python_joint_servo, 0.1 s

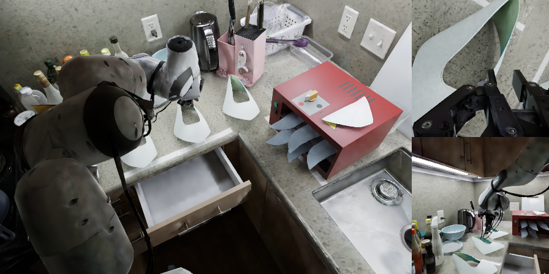R joints 29 38 -32 -99 39 145 99, 737 11 116, 30 6 -95, 81 -54 22, 26. Camera -11 -174 862, 60 13 -79, 8 -99 -10
arm.servo_j([0.507, 0.663, -0.564, -1.727, 0.686, 2.532, 1.729])
arm.gripper.move(0.026)

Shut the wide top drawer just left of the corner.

arm.servo_j([0.540, 0.501, -0.576, -1.973, 0.650, 2.617, 1.522])
arm.gripper.move(0.027)
